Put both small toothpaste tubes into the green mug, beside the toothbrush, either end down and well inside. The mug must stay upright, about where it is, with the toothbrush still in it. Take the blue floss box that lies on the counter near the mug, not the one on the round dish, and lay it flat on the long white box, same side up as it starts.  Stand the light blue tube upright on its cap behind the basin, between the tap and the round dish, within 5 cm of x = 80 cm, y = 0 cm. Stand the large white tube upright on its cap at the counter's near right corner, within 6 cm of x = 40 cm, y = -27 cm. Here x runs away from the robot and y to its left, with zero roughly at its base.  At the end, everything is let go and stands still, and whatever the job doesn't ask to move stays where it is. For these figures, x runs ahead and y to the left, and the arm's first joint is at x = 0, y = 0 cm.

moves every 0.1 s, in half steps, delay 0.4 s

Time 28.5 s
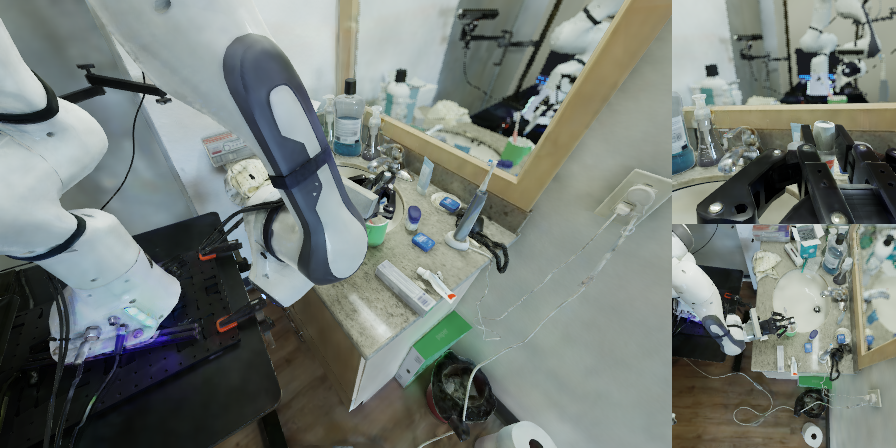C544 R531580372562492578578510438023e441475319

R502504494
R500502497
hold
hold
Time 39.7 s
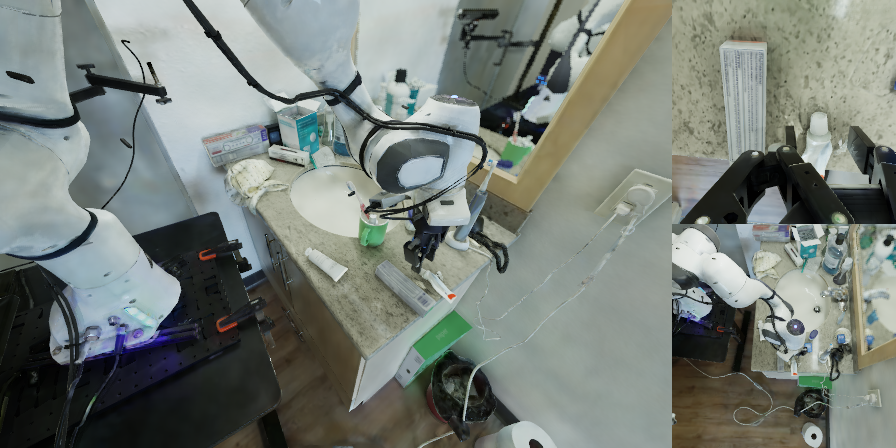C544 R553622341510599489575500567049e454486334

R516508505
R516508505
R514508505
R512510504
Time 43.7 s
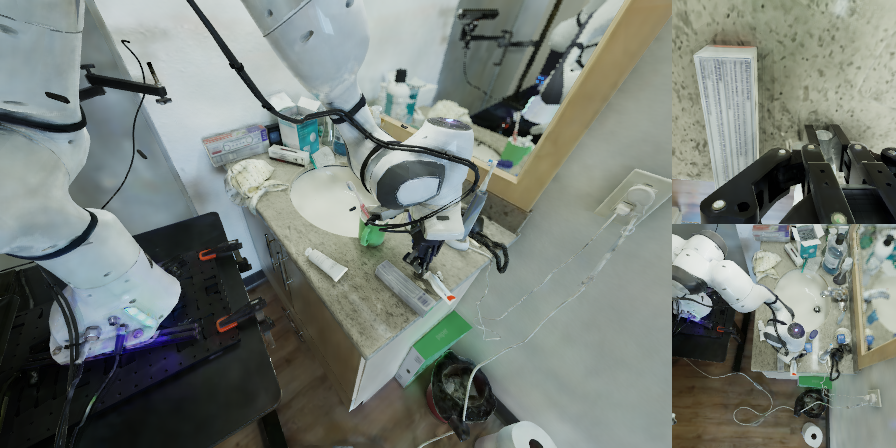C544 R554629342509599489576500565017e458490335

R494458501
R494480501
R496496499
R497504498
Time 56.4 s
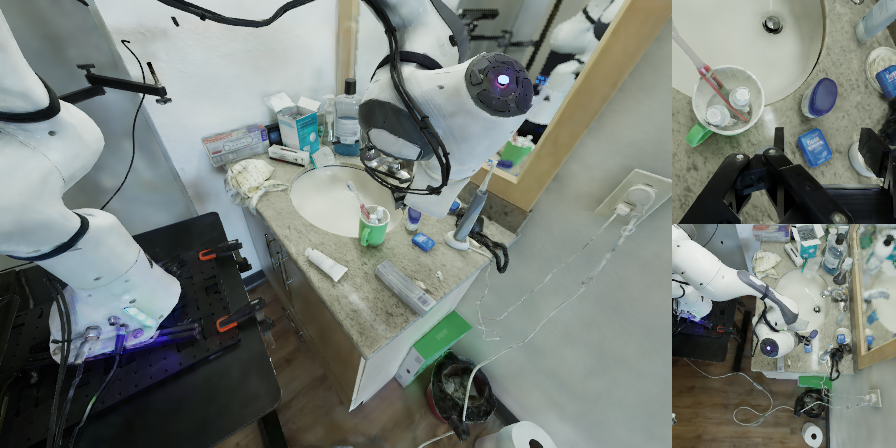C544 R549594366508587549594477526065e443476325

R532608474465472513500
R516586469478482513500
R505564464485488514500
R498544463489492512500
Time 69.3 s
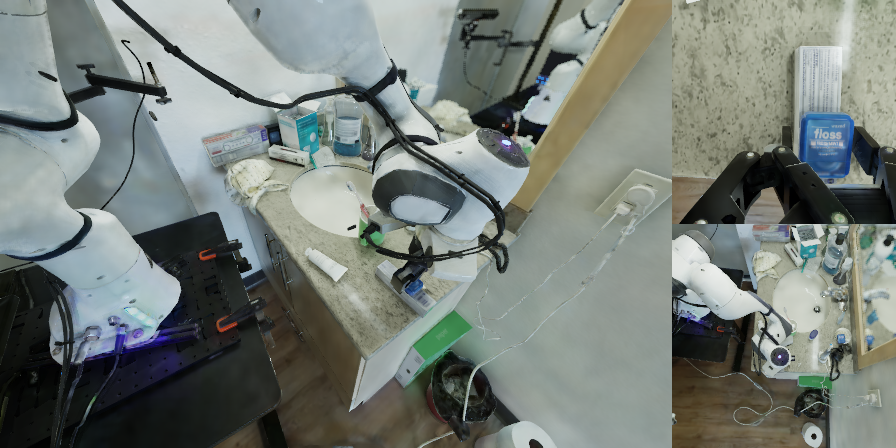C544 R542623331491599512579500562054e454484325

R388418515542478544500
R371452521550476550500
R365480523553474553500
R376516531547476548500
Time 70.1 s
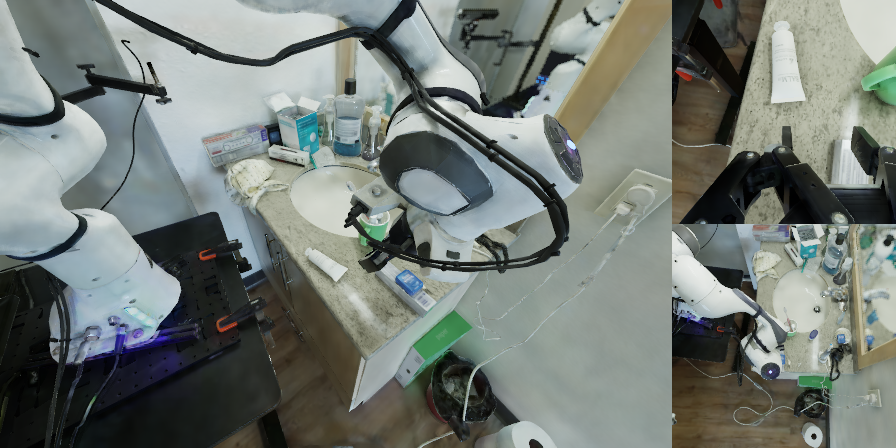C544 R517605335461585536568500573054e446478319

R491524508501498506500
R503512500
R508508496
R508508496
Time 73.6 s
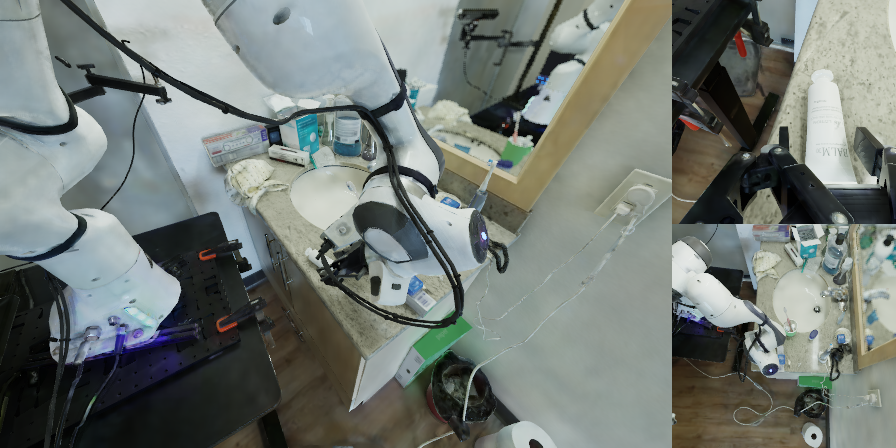C544 R497624344444572541561503579058e455485320

R508510513505504494500
R508508513506504495460
R508508513506504495460
R504508511506502495460
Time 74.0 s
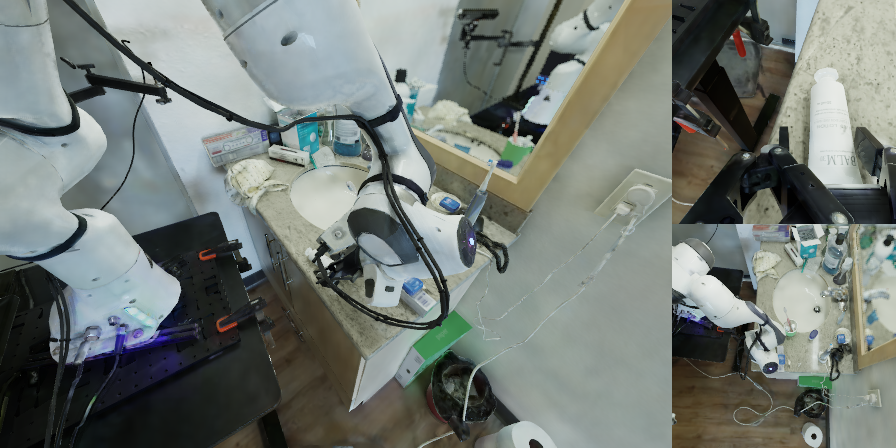C544 R495627345443572541561504579058e457487321

R502508507504500495460
R500504503501500498464
R500504500501500498468
R500504500500500500468
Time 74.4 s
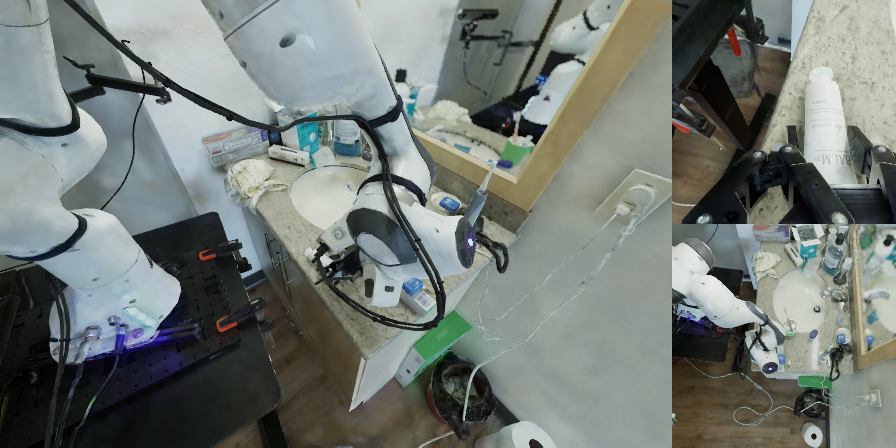C544 R496628346445572542562502578041e457487321

R500504500500500500468
hold
hold
hold
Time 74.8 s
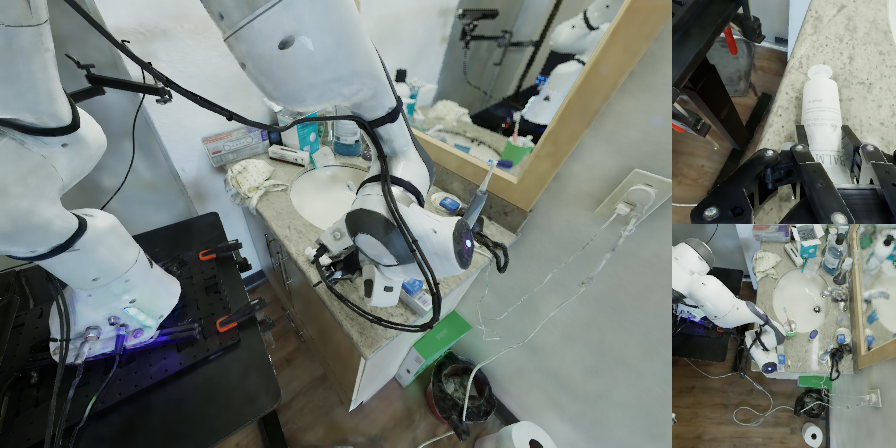C544 R496628347446572543562500578032e457487321

hold
R501490498
R504478495
R508456493
R513432490
R514418488
R510410487
R502426487
R498446486496500505490
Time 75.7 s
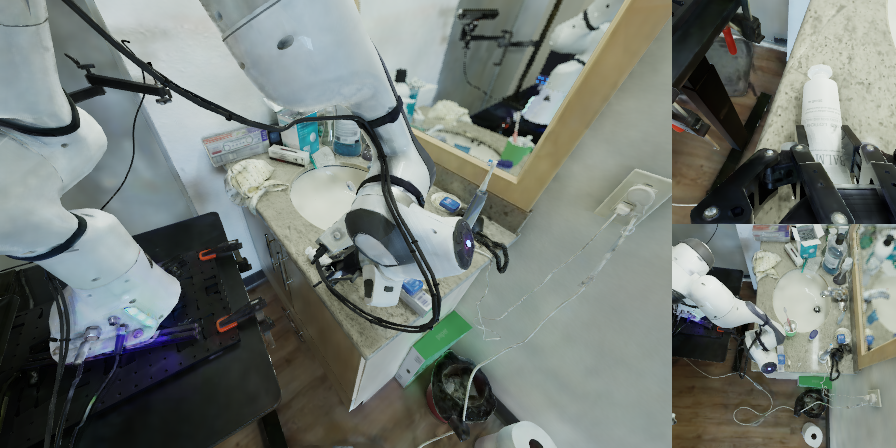C544 R497627347446572543562499578032e456486320

R492462487495500506490
R488472486496500509490
R487474488496500509490
R487474488496500509490
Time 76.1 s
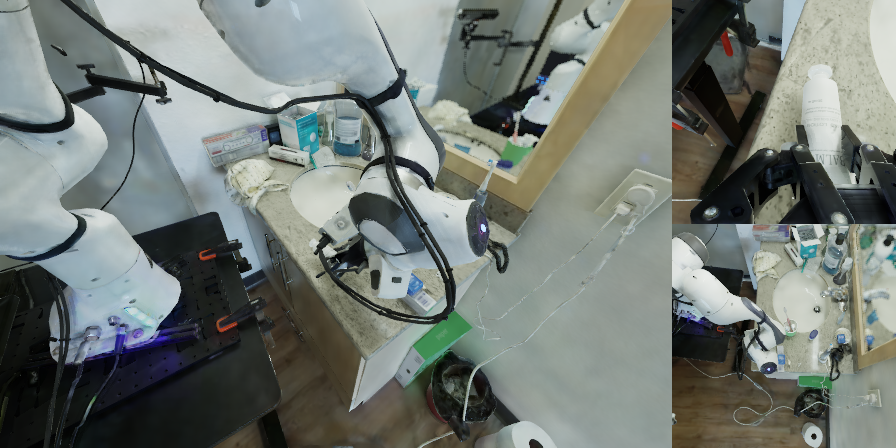C544 R499620347448573545562497578032e453483320

R491476488495498506490
R496482489
R499488494
R501496498
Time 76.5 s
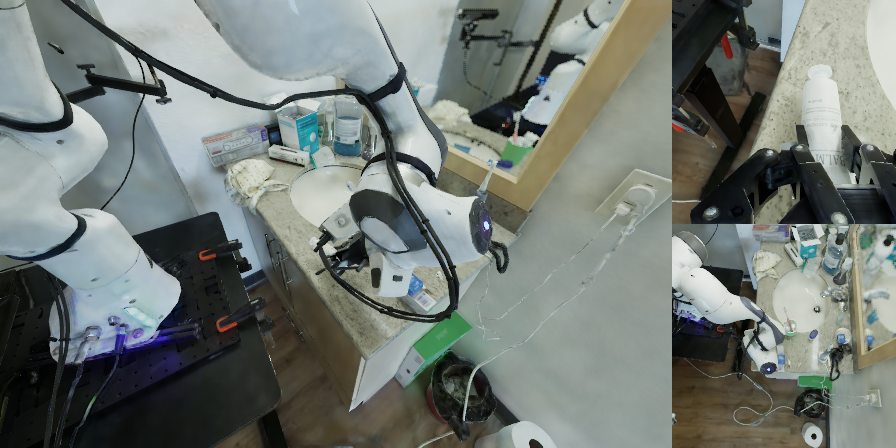C544 R499618347448572545563497578032e452482320

hold
R502504501
R502506501
R502506501
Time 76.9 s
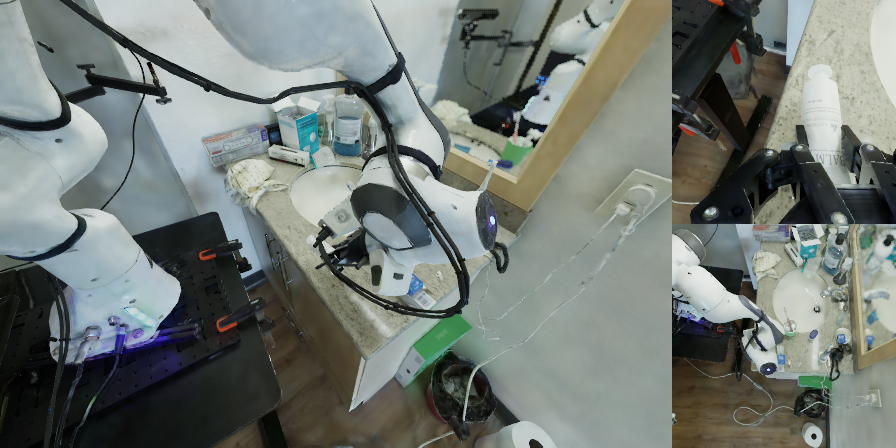C544 R498615345446572544563500578032e450481320

R503506500
R503504500
R503504500
R503504500
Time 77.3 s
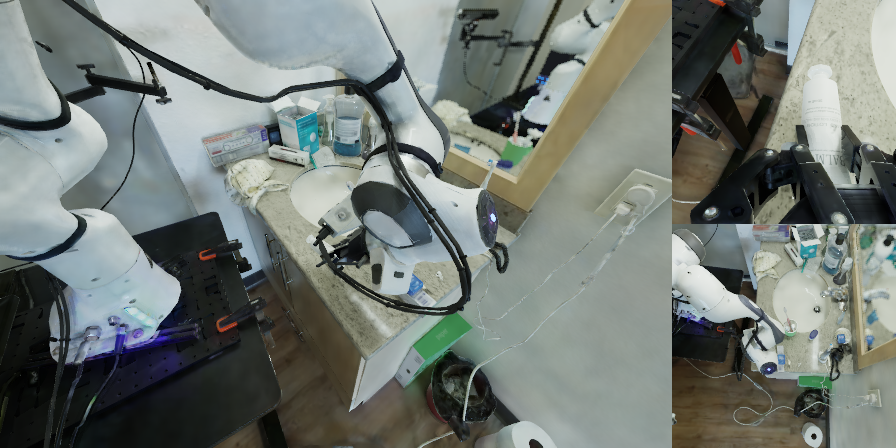C544 R498615345446572543562500578032e450481320

R502504501
R502504501
hold
hold
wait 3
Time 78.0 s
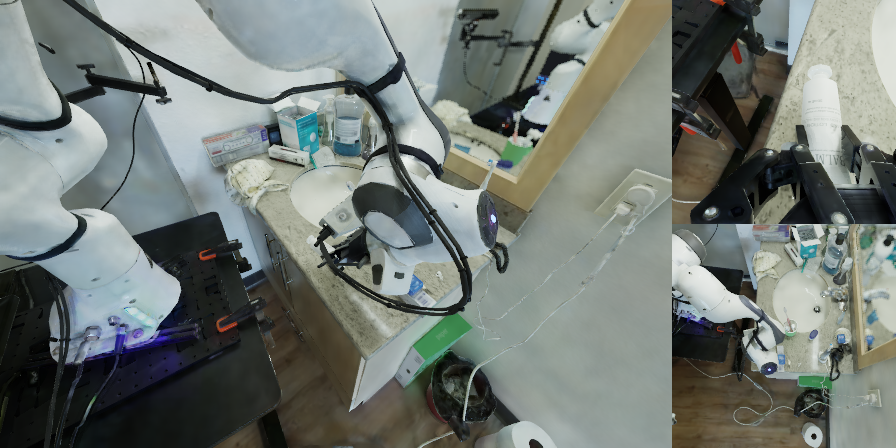C544 R498616345446572543562501578032e451481320

R502484497496500495490
R505468494493500490490
R515454481479502474490
R521442469466504462490
R524440458454504448490
R520442450447506437490
R517450448444506432490
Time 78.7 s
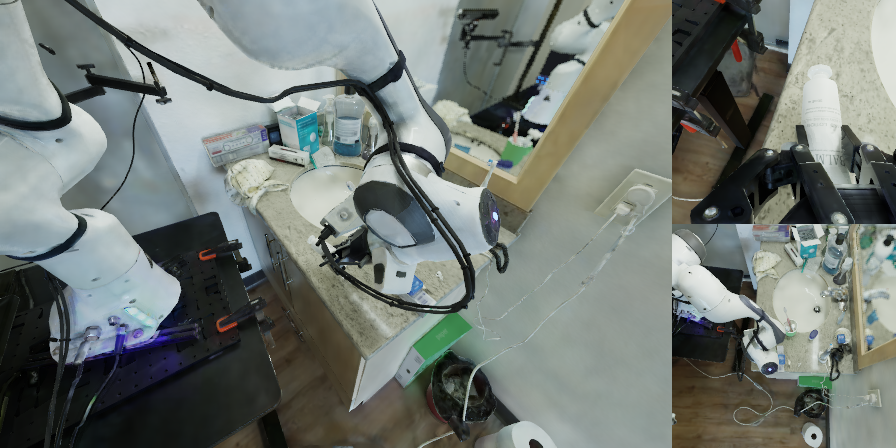C544 R499615345447574542562501579032e449480320

R514458445443506429490
R511468446446506432490
R509474449450504434490
R507480458459504441490
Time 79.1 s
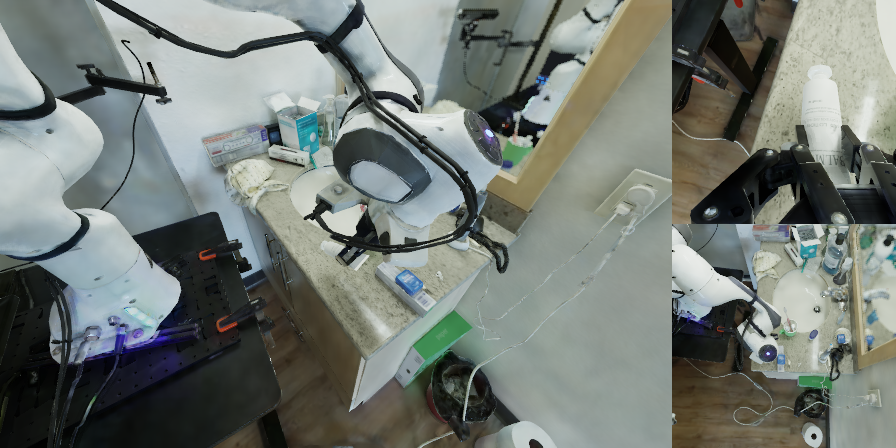C544 R508609338467592523563504578032e437473322

R504484468466502449490
R504488475471502455490
R505490476476502459490
R507492478476502462490
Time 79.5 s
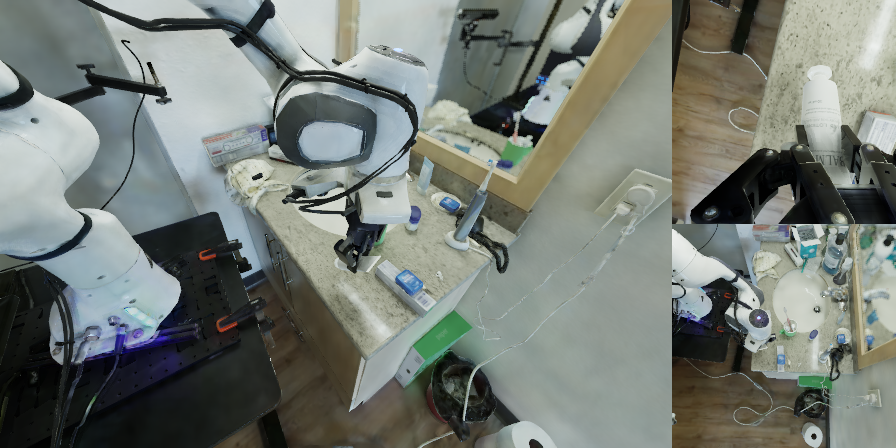C544 R514604328499600492565507575032e422467322

R506494479478500463490
R506496482478500463490
R506500485479500464490
R508510483475500463490
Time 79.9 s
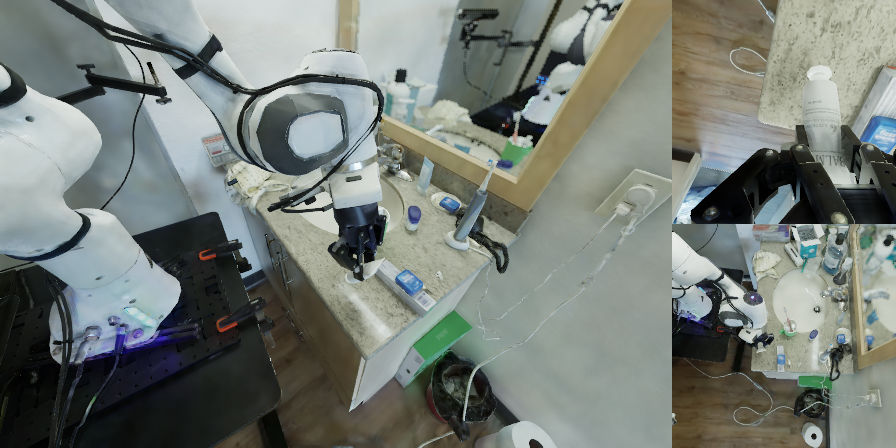C544 R517603322521594473567506574032e418465321

R511520478472502464490
R509538484474502468490
R508554493479500471490
R504560505488498483490
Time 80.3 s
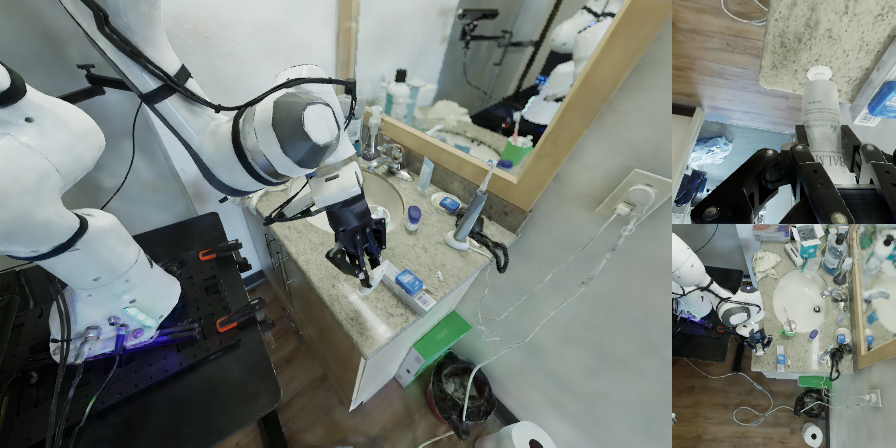C544 R520601317541581458569504572032e419466322

R500562513496498492490
R498556513
R496550512
R493544512
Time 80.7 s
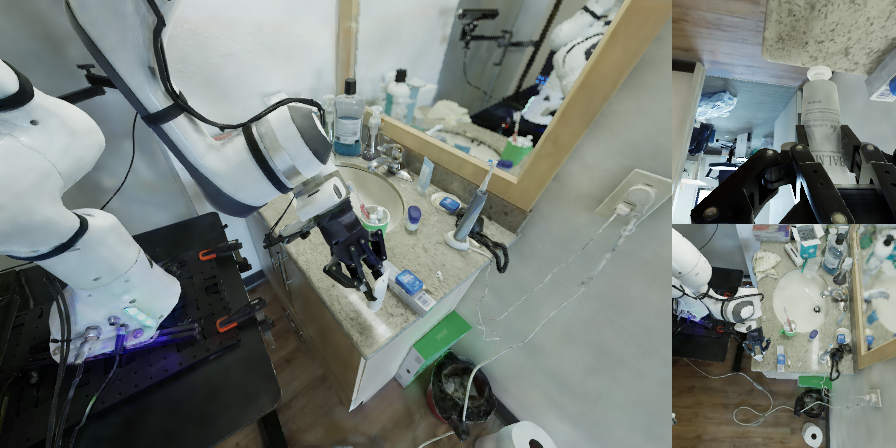C544 R522605312552567447570502571032e424467323

R490540513504496505490
R489530514504496505490
R488522513502496504490
R486516512
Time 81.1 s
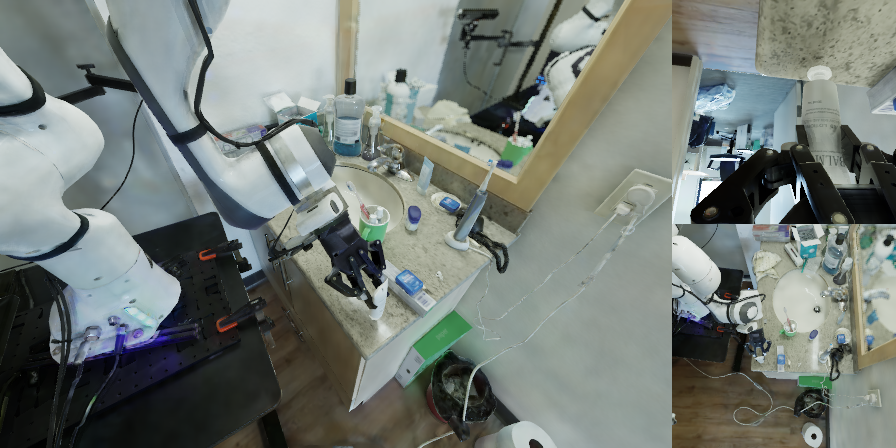C544 R523611312554564446571501571032e432470324

R486514512
R485514514
R485514514
R484512511
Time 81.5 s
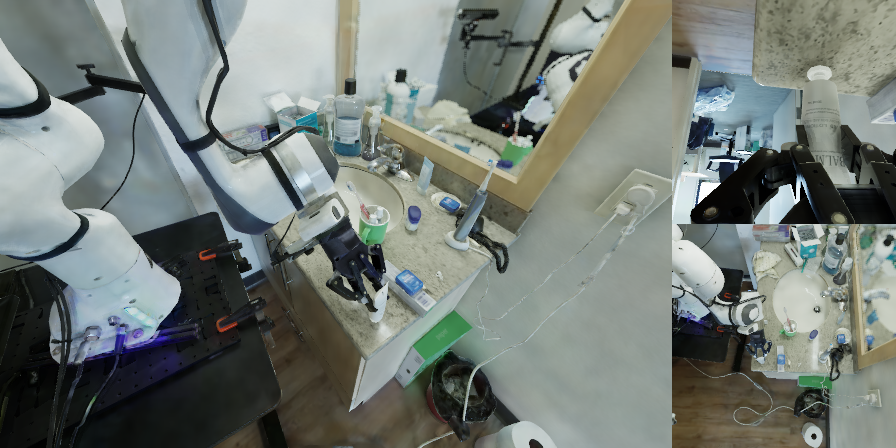C544 R524614313554565446570501571032e435471324

R487508508
R488506503
R488506503
R488506503
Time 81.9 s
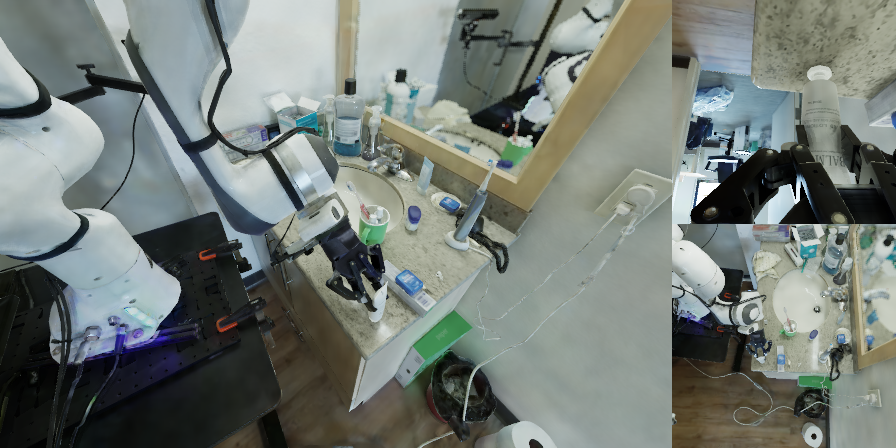C544 R524615313554565446570501572032e435472324

R488506503
R489506502
R489506502
R490506500
R490506500503502502528
R490506500503502502528
R490506500503502502528
R493502500502502501521
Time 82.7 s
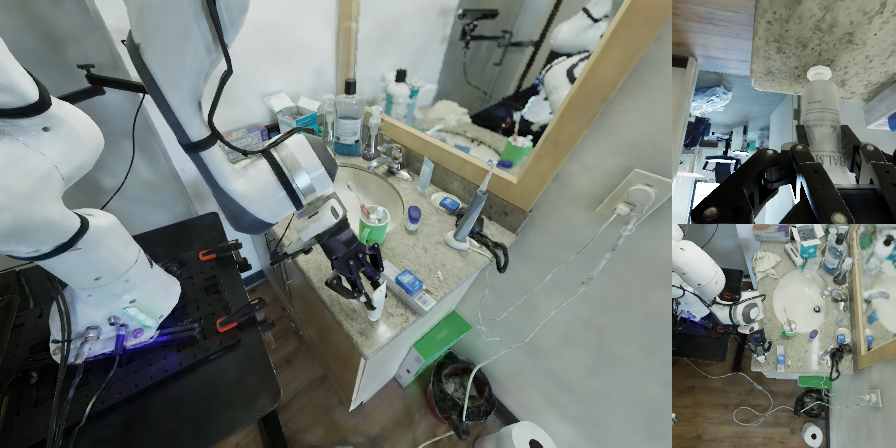C544 R523615314554565447569501572032e435472324

R501498498502502501512
R506494499
R506494499
R507494498
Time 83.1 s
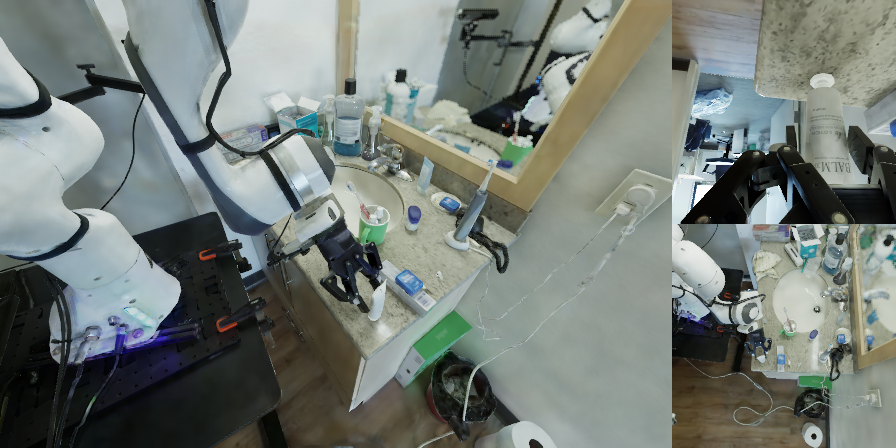C544 R522616314554566447569501572052e435472324

R505494496
R504496498
R501496498
hold
hold
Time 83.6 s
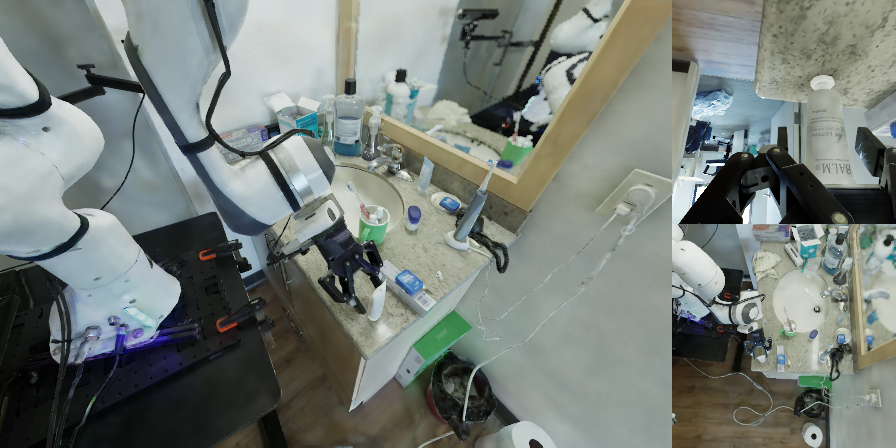C544 R522616314553566447570501572060e435472324

R490484510
R480470520
R463446535
R448426546
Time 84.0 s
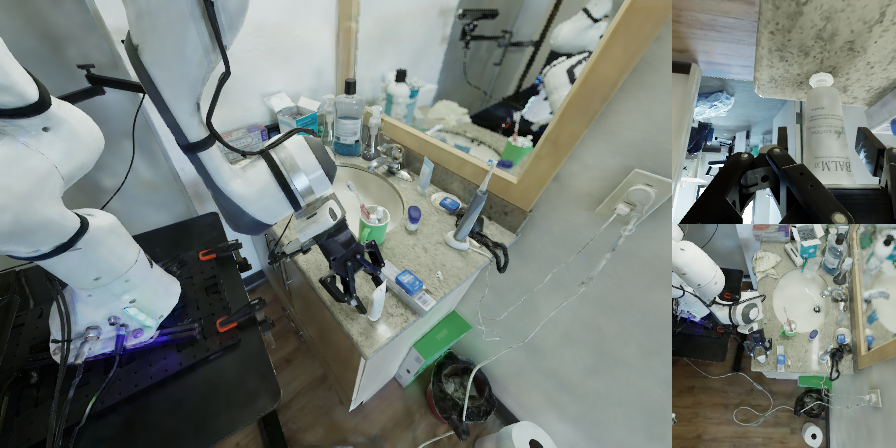C544 R522616314553566447570501571060e435472324

R442406546
R443392539
R451402525
R458418516
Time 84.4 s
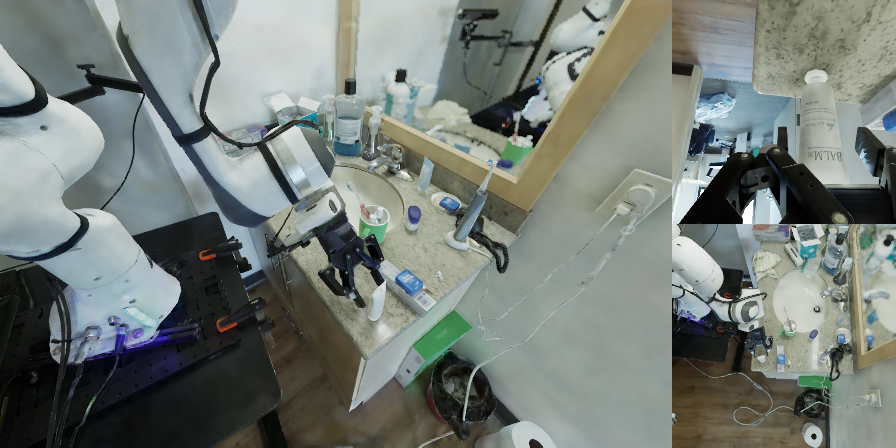C544 R521613317552567447571501571060e431470325

R466450505
R473476499
R480494497
R484504498
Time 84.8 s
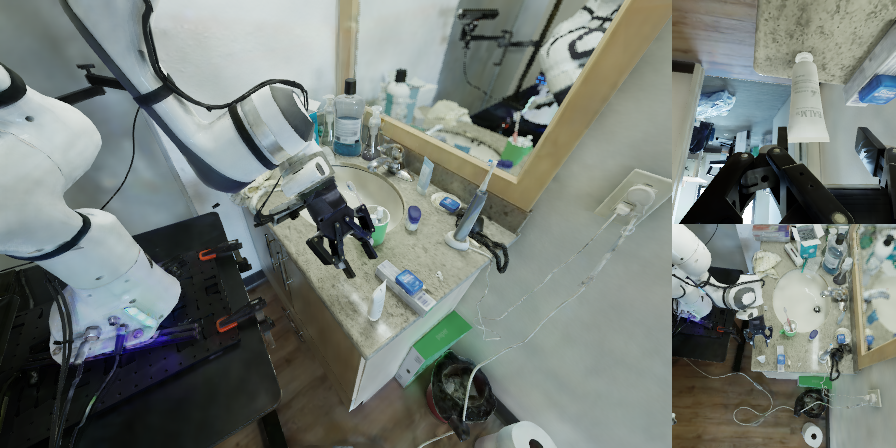C544 R516599324552567448570501571060e416465325

R488506499
R490504500
R493502500
R494500498
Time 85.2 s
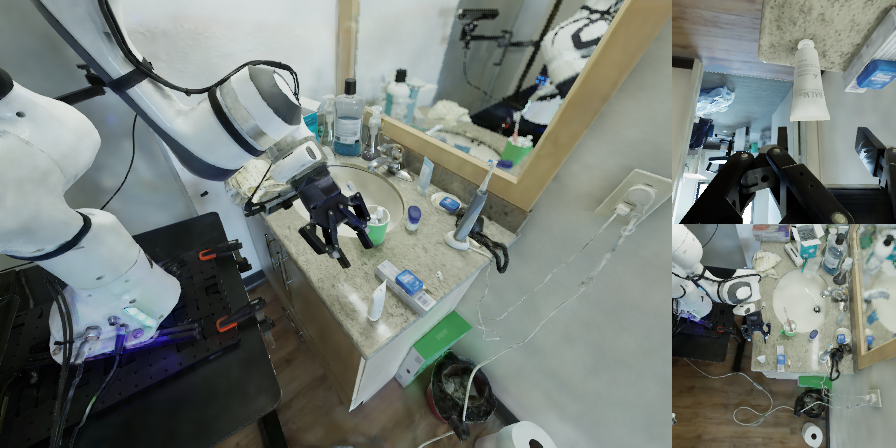C544 R513594325553567448570500571060e408464325

R497498498
R498498496
R501496496
R501496496
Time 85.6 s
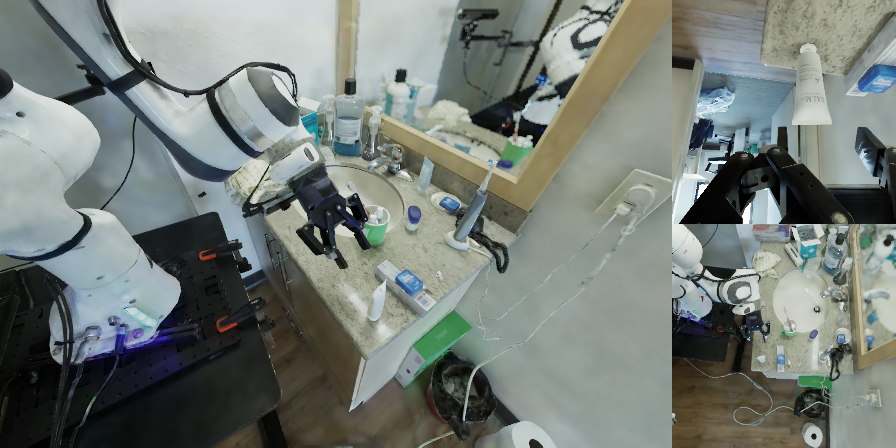C544 R512595325553567448570501572060e408464325

R501496496
hold
hold
hold
hold
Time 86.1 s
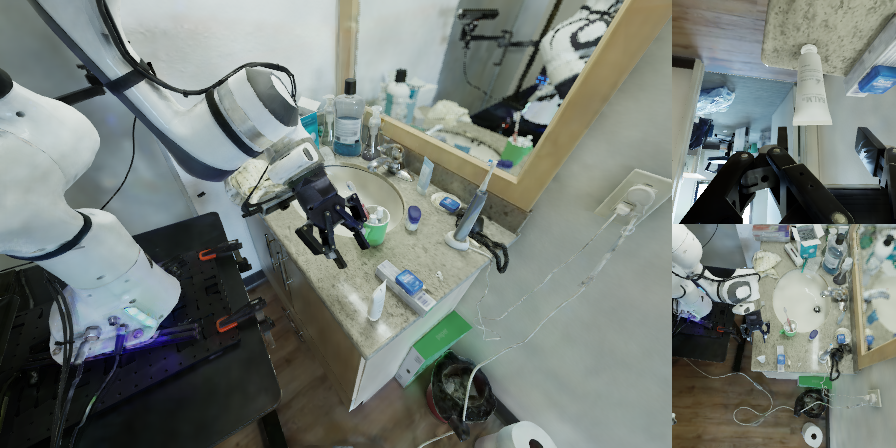C544 R512595325553567447570501572060e407464325

hold
hold
hold
hold
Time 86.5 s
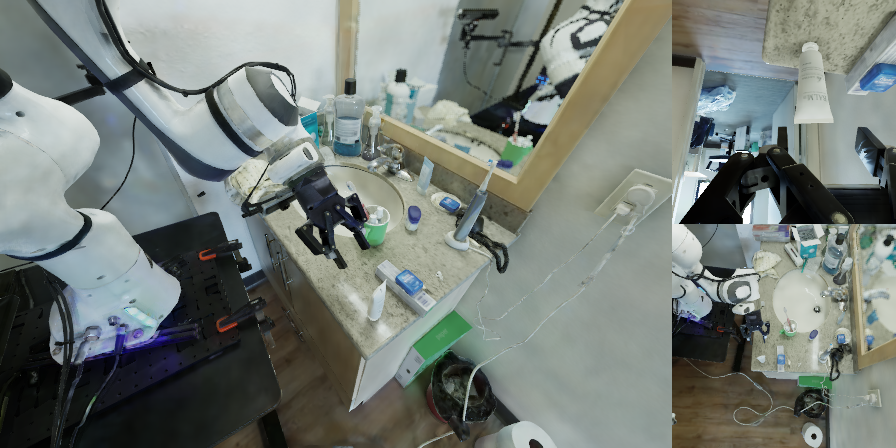C544 R512594324553566447570501572060e407464324

hold
hold
hold
hold
